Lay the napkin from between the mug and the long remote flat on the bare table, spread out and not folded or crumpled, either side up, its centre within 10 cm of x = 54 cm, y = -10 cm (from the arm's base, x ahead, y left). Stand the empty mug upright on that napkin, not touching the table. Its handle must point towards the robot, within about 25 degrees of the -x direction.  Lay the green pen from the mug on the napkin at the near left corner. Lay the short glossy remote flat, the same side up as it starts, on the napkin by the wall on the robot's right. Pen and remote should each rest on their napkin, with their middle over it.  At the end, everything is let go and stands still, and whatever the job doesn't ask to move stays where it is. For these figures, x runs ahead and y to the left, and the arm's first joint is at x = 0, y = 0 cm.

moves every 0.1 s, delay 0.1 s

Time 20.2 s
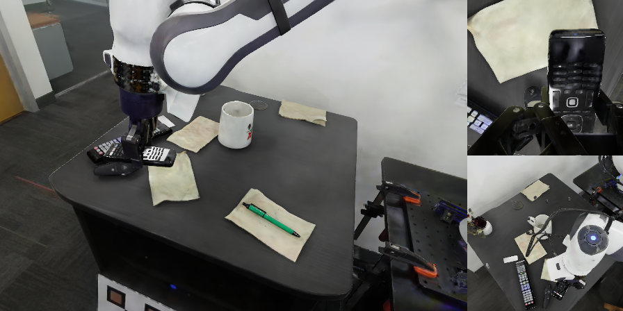C539 R463596365489599502491501400049e583490353

R580474545
R577475545499501501490
R574476545499502502490
R572478546499502503490
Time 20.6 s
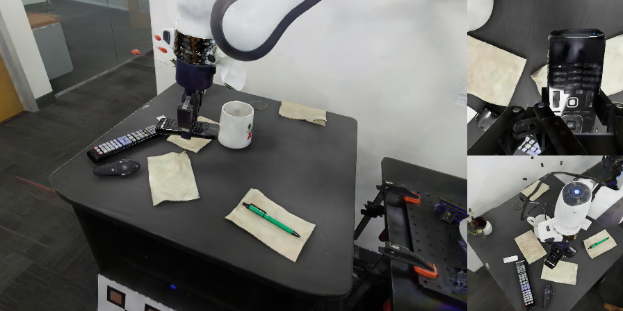C539 R486590384491600501487500401049e597475359

R570480547500502503490
R569481548501502503490
R567483549501502503490
R565485550501502503490
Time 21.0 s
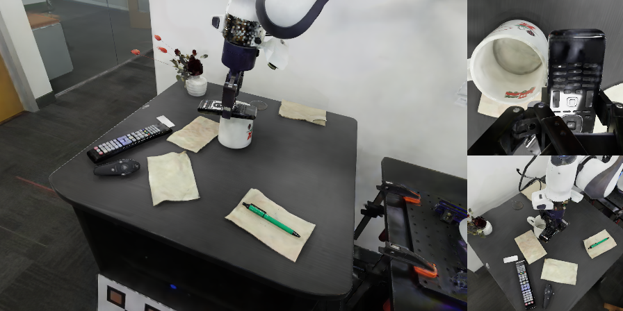C539 R508586402491600500482498402049e610465361

R564488551501501503490
R562490553502501503490
R561493554502501503490
R560495554502501503490
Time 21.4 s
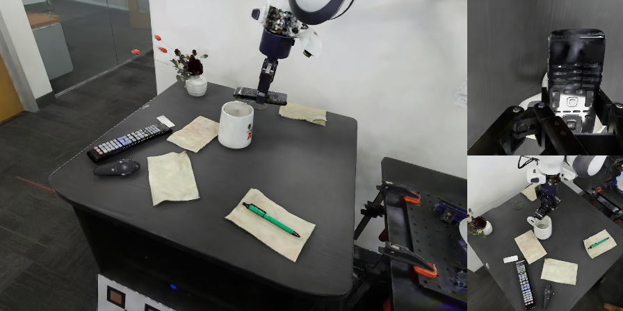C539 R529585420491600500477498403049e620461361

R558499555502501503490
R557502555503501503490
R554508555503501502490
R552512554503501502490
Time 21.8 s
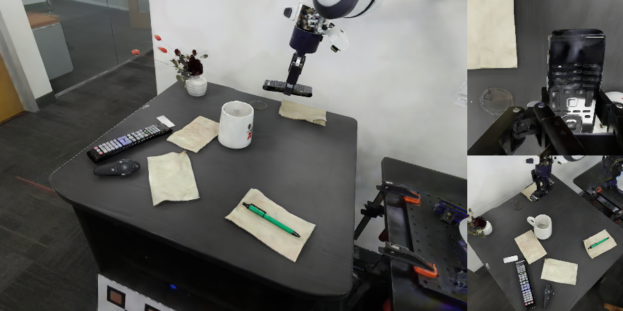C539 R551586438491600500473498404049e626459364

R545520550503500502490
R538528548503499503490
R527538540503499502490
R518544534502499502490
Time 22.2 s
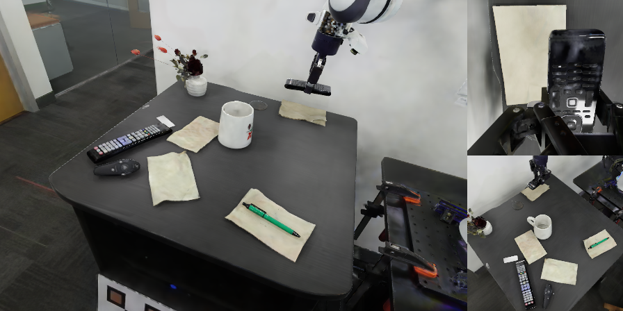C539 R569592452490600502470499405049e629461369

R505547525502498502490
R495546519502498502490
R488540515502498502490
R484535513502498502490
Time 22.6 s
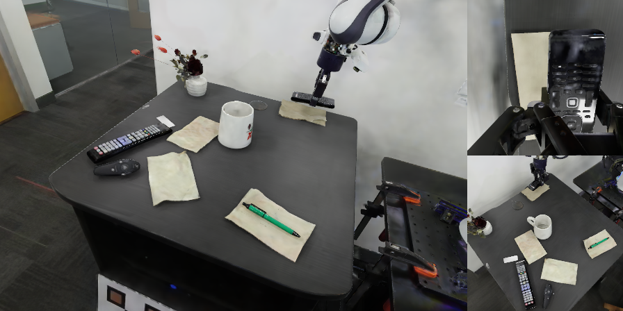C539 R577606456491600502469499405049e628466377

R483527513502497502490
R483521513502497503490
R484512512502497503490
R484506511503498503490
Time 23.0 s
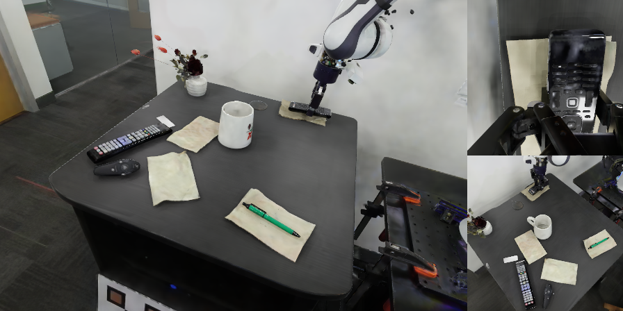C539 R576614457491600501469498405049e626470382

R485501511503498502490
R485499510502498502490
R485499509502498502490
R485499509502498502490
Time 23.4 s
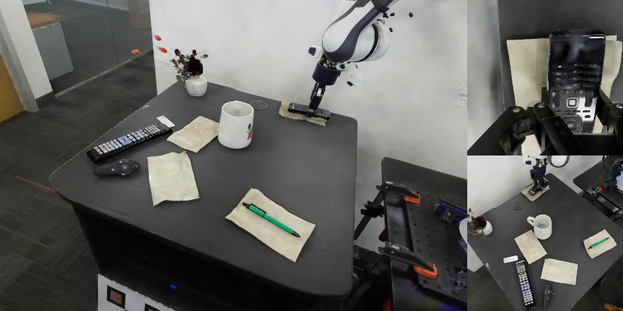C539 R576615458490599502469499405049e625471383

R486500507502498502490
R490501504
R494502502
R498502501
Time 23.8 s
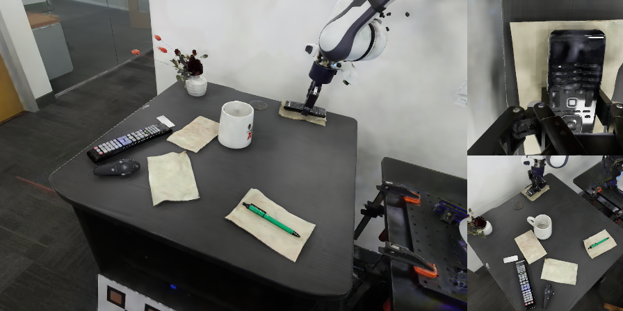C539 R573615459489599504470500405049e624472383

hold
R502499500
R502499500
R502498500
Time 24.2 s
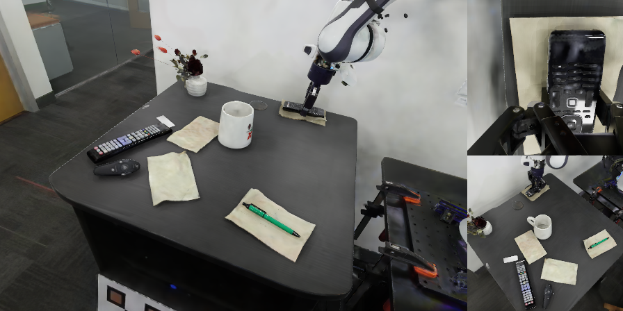C539 R572616460488599504470500405049e624473384

R502498499
R501499499
hold
hold
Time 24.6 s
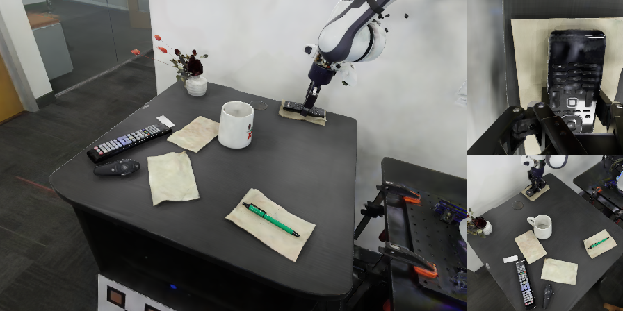C539 R572616460488599504470500405049e624473384

hold
R501498499500499500517
R501498499500499500517
R501498499500500500517
R501498499500500499511
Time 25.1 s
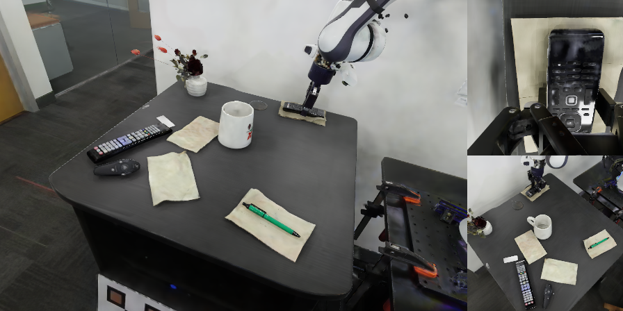C539 R572615460488599504471500404059e625473384

R501485499
R501472498
R493449495499502499500
R485432490497503498500
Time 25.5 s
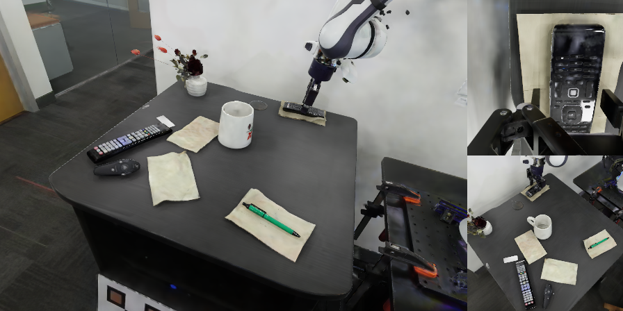C539 R572612461487599505471501404066e625471382

R465429483496505497500
R447434477496506496500
R430451473496507495500
R421467472496508495500
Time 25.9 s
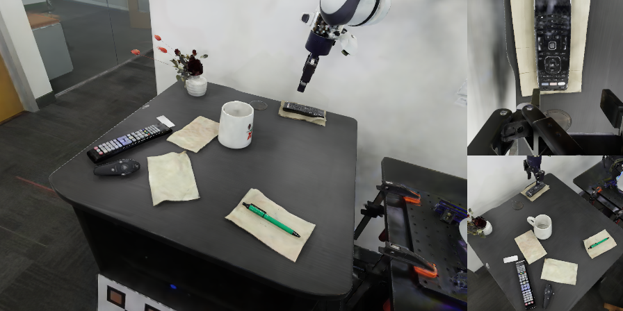C539 R561591457489599503468499405066e626464373

R417484474496509494500
R415495477497510494500
R413506481497510494500
R411514483497510494500
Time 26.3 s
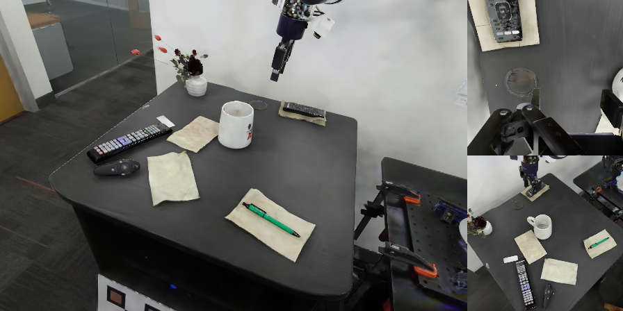C539 R537582447492600501462498407066e619465370

R411522484498510493500
R410527485498510493500
R417532488499508494500
R425535491500507495500
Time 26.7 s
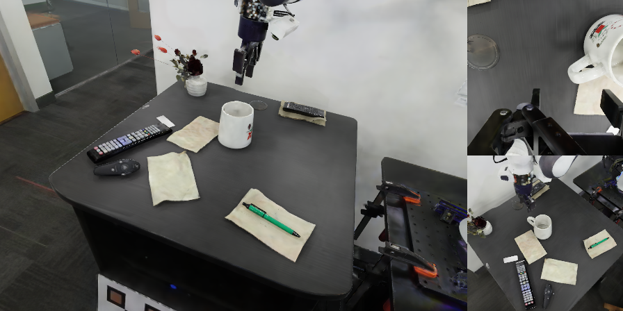C539 R512584439496600500455498411066e606475372

R443534496500506495500
R457530499501505496500
R473521503501504496500
R485514505501503496500
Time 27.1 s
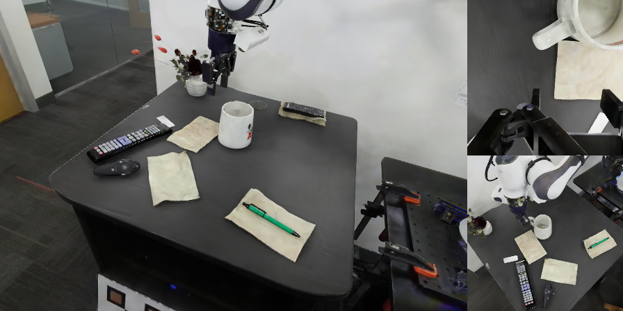C539 R496592435497600499452497412066e595487374

R493508504501502496500
R496506503501502497500
R497506501501502497500
R498507500501502497500
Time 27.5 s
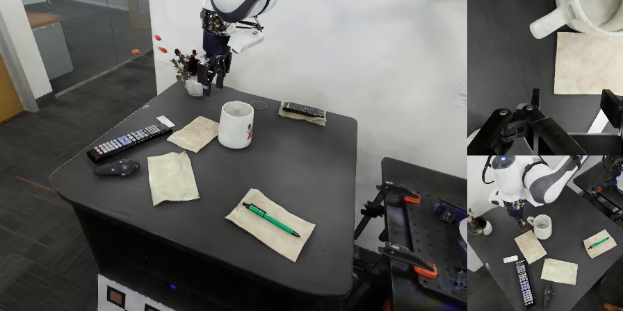C539 R494592437497600499451498413066e593491375

R498508499501501497500
R498506499
R499504500
hold
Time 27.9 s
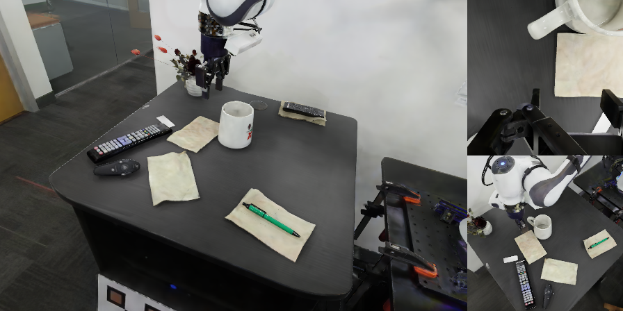C539 R493594436500600500450500413066e591493375

R501499502
R502498501
R501498500
hold
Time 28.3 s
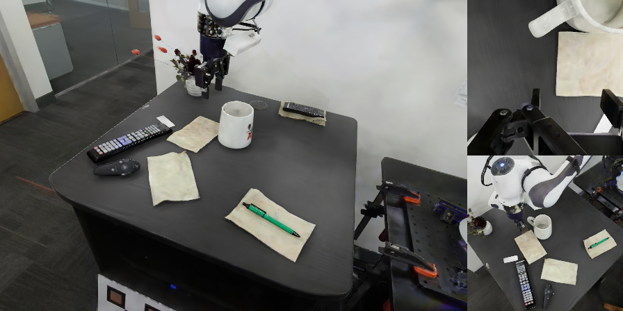C539 R493595437500600500450500413066e590494375

hold
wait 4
R503511498500500500463
R505522498500501500463
R507534498500502500467
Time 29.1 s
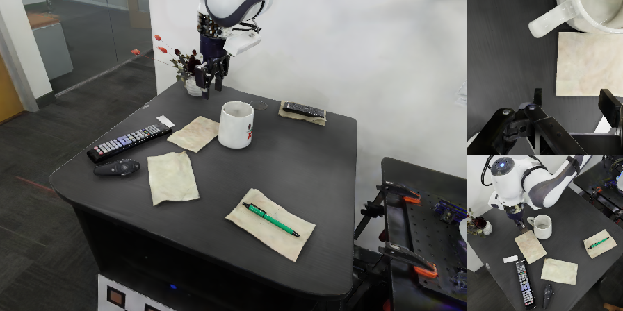C539 R493595437501600500450500413058e590494375

R506542500500503501476
R504544501501503502485
R502541502501503502495
R500535502501502502500
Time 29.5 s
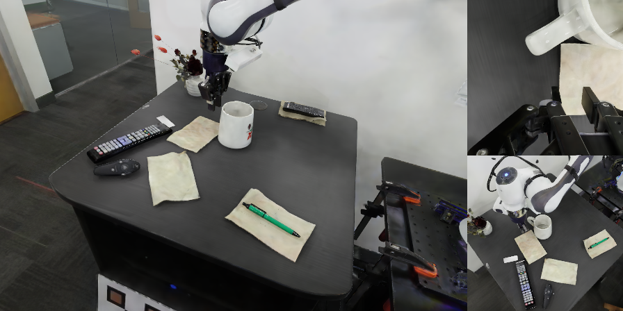C539 R496606436502600499449500414029e590497376

R498529503
R497523503
R497518504
R496512504
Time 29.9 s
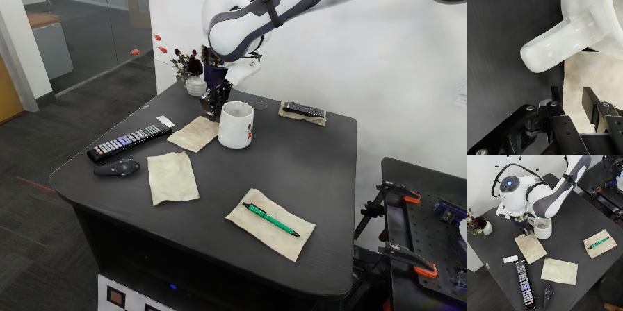C539 R496614435502600498448500414029e588500377

R496508504
R496505504
R496504504
R496504504
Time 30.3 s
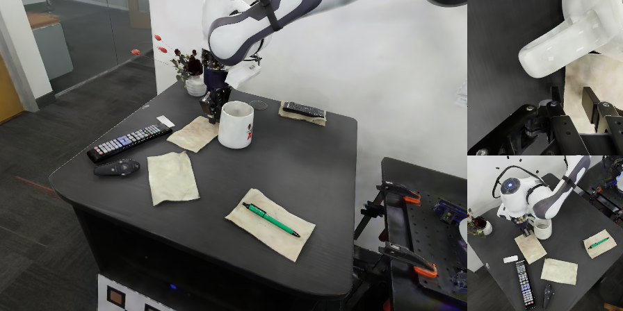C539 R496615435502600498448500414029e588501377

R496504504
R497504503
R498503502
R499502501
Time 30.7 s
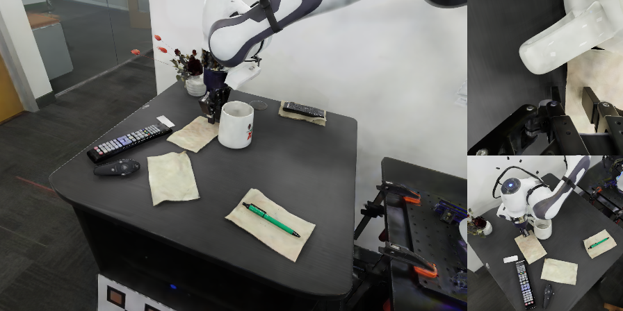C539 R496616436500600500448500415029e588501377

hold
hold
hold
hold
R499499499500500500470
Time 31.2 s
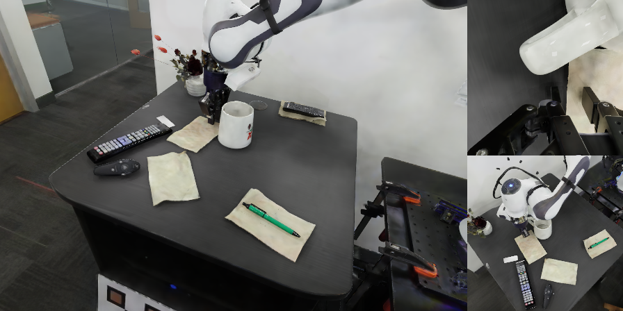C539 R496616436500600500448500415029e588502377

R499499499500500500470
R499499499500500500473
R500499499500500500483
R500499499500500500491
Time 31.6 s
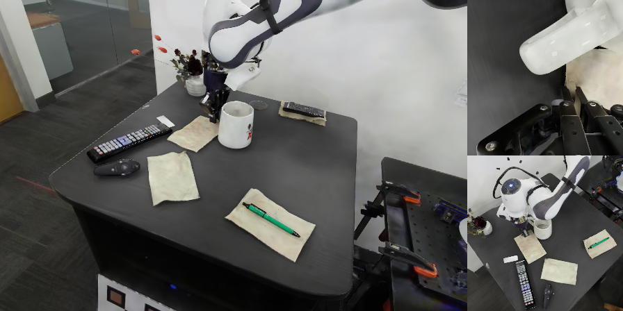C539 R496616436500600500448500415009e588502377

R500499499500500500491
R495495502500496500491
R490492505500493500491
R486482498500492500491
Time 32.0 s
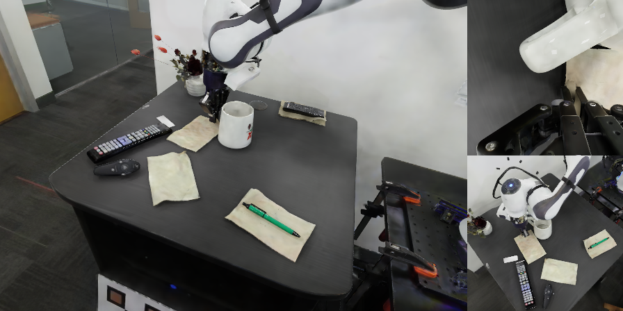C539 R495616437500600500448500415009e588502377

R485475489499492499491
R482459476499494498491
R481444466499495498491
R482431459499497498491
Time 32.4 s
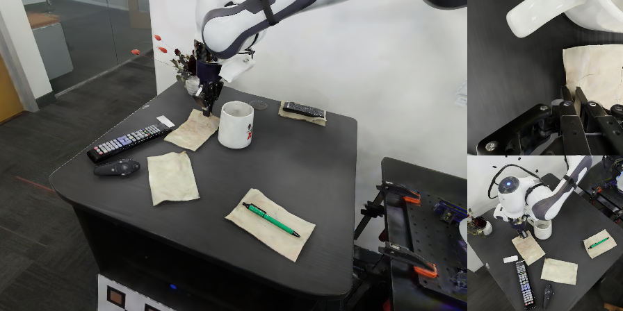C539 R489608434498600501452500412009e587501375

R484423456
R490423451
R493427448
R502437441498505498491
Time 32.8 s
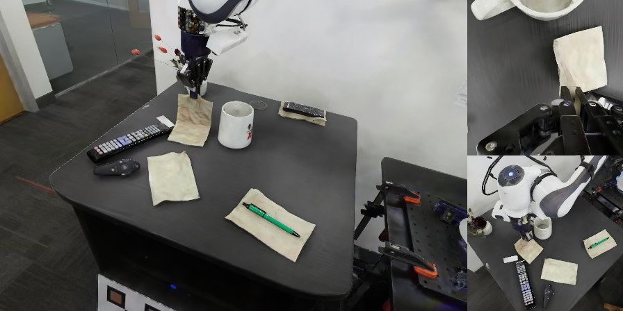C539 R481587422498600501454500411009e588492368

R509445434498509497491
R524460428498514497491
R536470423498518497491
R551484424498520497491
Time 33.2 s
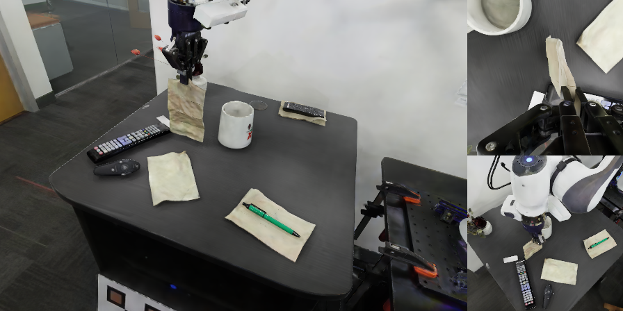C539 R479570404498600501446500416009e591481360

R562493427499522498491
R575503437499522499491
R584509445500522500491
R591515468500519500491
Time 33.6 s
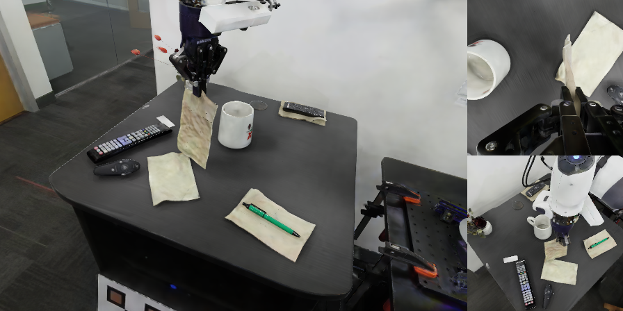C539 R491568383500600500429500430009e601468351

R593519488500515500491
R591525511500510500491
R587530526499505501491
R581537532
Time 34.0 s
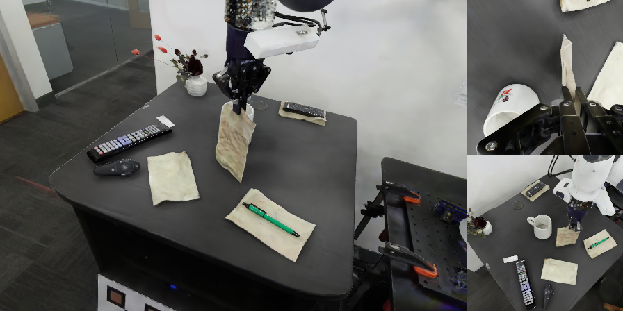C539 R513575381501600501419501442009e615459347

R576542534
R569548532
R564552529
R559555526
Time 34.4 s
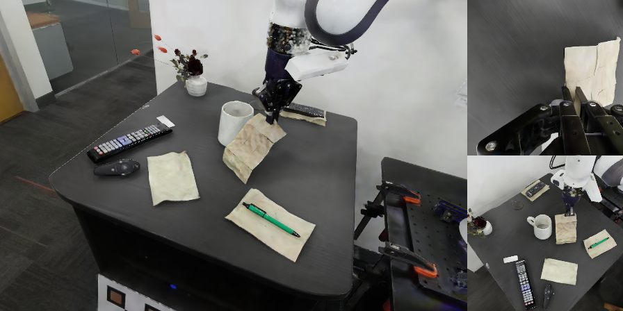C539 R534588394501600500417501444009e620456349

R555559526499497500491
R550558526499497500491
R546556526499497500491
R541543524499497500491
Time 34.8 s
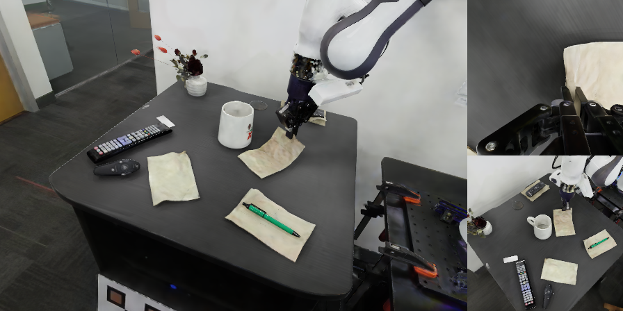C539 R550605403500600500417501444009e619459354

R538532522500497500491
R530518517500497501491
R524509512500497501491
R515503505499497501491
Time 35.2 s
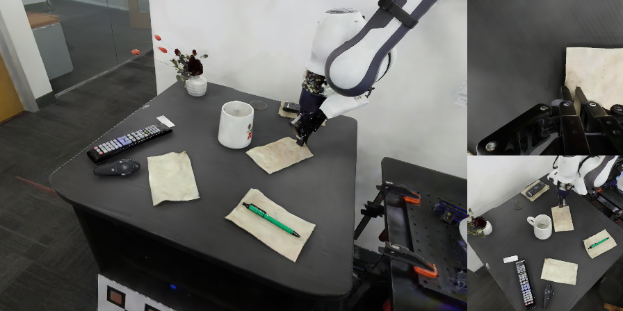C539 R561615411501600501417501445008e616462360

R508500500499497501491
R504500497499497501491
R502499496499497501491
R502499495499497501491
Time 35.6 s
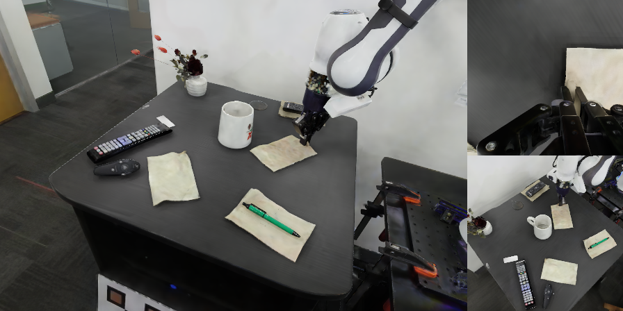C539 R563615413501600501417501445008e616462361

R502500495499497501491
R502499496
R502499496
R501498498
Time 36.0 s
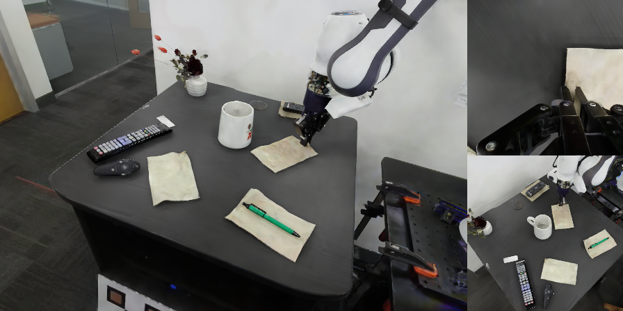C539 R564616412500600500418500443008e617462361

R501497498
R500497499
R500498499
hold
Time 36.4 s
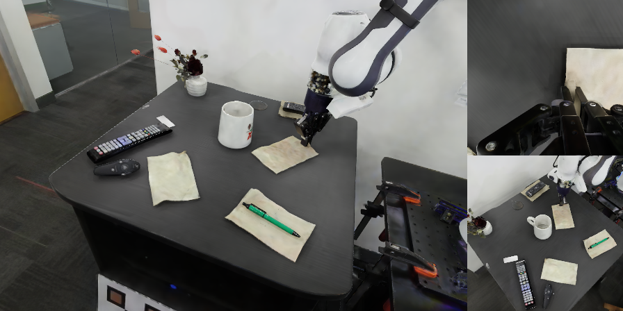C539 R564615412500600500418500442008e617462361

hold
hold
hold
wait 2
R500500500500500499525
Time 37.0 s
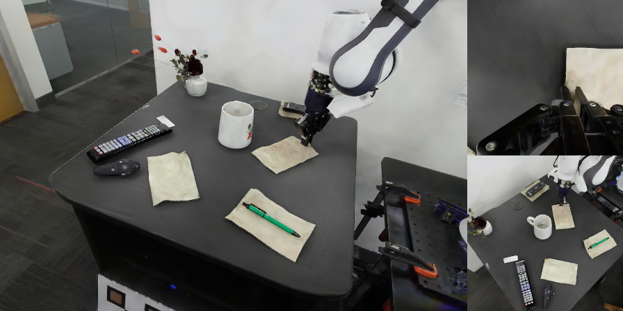C539 R564615412500600500418500442008e617461361

R500500500500500499525
R500500500500500499524
R500500500500500499515
R499486501500500499506
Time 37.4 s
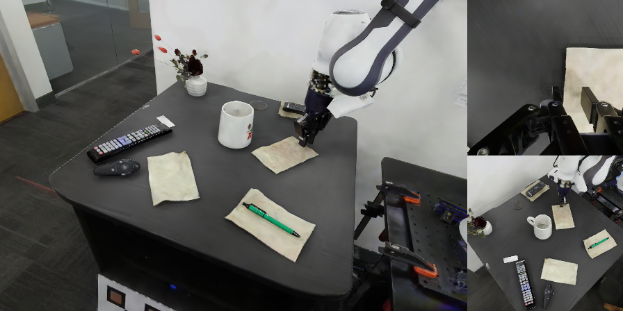C539 R564615412500600500418500442030e618461361

R499472501
R487448503501499498500
R476430506502498498500
R457426511503497497500
